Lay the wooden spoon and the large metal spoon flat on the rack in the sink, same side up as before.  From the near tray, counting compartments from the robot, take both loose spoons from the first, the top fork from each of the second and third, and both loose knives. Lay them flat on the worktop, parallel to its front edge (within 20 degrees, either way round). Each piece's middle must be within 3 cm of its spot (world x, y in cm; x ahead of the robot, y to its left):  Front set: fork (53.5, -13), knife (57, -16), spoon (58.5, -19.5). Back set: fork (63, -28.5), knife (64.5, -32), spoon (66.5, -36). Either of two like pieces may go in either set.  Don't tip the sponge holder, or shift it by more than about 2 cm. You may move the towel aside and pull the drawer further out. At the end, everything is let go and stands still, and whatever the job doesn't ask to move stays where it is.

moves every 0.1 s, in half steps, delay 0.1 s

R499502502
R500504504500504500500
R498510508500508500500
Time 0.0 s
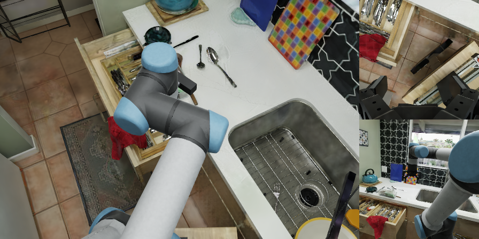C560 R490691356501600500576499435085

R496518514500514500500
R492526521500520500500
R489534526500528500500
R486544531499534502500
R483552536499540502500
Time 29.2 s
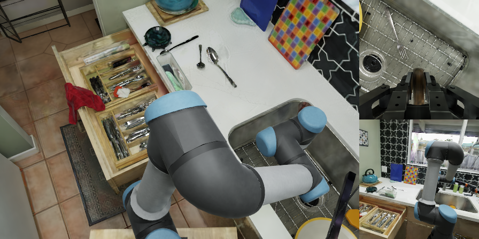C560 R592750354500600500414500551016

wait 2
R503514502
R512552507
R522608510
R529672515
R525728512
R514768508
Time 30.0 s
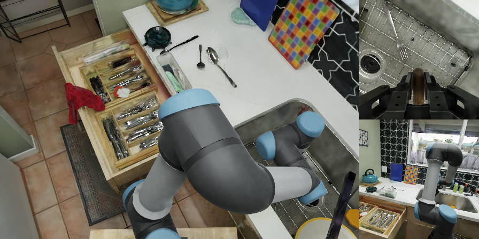C560 R596764356500600500414500551016

R505718503
R490724497
R476716490
R468704488
R466668487
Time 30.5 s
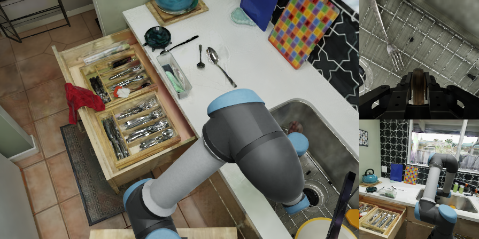C560 R596798356500600500414500551015

R472618488
R479572492
R487540495
R492522498
R494514499
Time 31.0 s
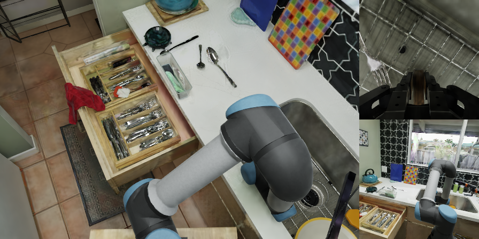C560 R593811354500600500414500551015

R496510500
R496508500
R497504501
hold
hold
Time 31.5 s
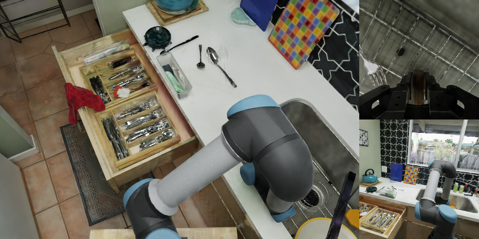C560 R592813354500600500414500551015

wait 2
R502508501
R502518501
R503518499
R501514498
R501510498
R501504498
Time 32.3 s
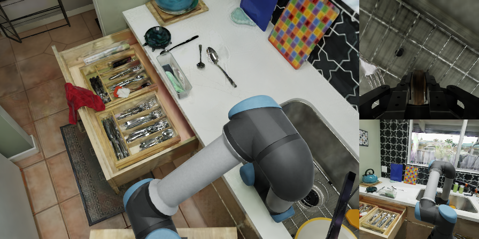C560 R592815354500600500414500551015

R501502498500500500514
R503502499500500500511
R503500499500500500511
R502500501500500500511
R500500500500500500509
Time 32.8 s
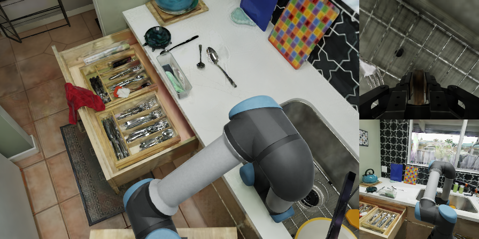C560 R592815354500600500414500551028

hold
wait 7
R500482500
R500464500
R500422500
R502384501
